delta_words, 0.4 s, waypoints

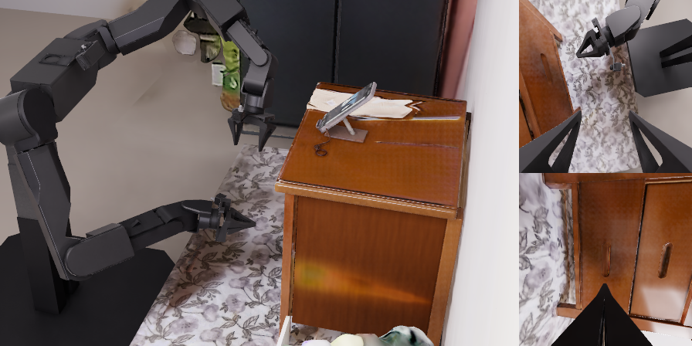R -21 1310 1762, 99 14 -3, 14 -99 0, 0. L -30 1162 1924, -17 93 -32, -89 0 46, 71. Base. Camera 1509, 0 55 84, 100 0 0

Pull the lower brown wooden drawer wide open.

R tipleft 1 L right 0 tipaway 0 close 1 B518494502
